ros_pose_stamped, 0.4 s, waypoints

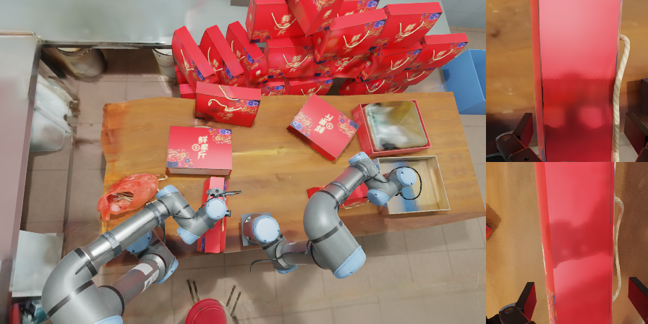R 165 -805 293, 0 0 -100, -99 -13 0, 88. L 83 -51 263, 0 0 -100, -12 -99 0, 88. Camera 13 -13 1515, 24 -15 -96, -6 -99 13
right_pose: {position: {x: 0.1651, y: -0.8052, z: 0.2926}, orientation: {x: -0.751, y: 0.661, z: 0.000, w: 0.001}}
right_gripper: {position: 0.0876}
left_pose: {position: {x: 0.0833, y: -0.0507, z: 0.2627}, orientation: {x: 0.998, y: -0.062, z: 0.002, w: 0.001}}
left_gripper: {position: 0.0876}

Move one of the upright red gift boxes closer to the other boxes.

right_pose: {position: {x: 0.1651, y: -0.8052, z: 0.2927}, orientation: {x: -0.751, y: 0.661, z: 0.000, w: 0.001}}
left_pose: {position: {x: 0.0828, y: -0.0502, z: 0.2331}, orientation: {x: 0.998, y: -0.063, z: 0.001, w: 0.001}}
